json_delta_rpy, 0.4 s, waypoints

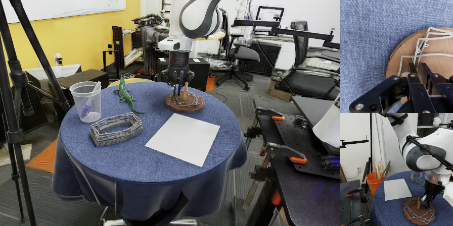R 517 -173 35, -2 10 -99, -97 -24 0, 14. Camera 413 556 378, 15 -84 -52, -98 -21 6

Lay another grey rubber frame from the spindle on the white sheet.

{"arm": {"position": {"x": 3.3, "y": -1.6, "z": -4.0}, "rotation": {"roll": -0.5, "pitch": -0.1, "yaw": -0.8}}}
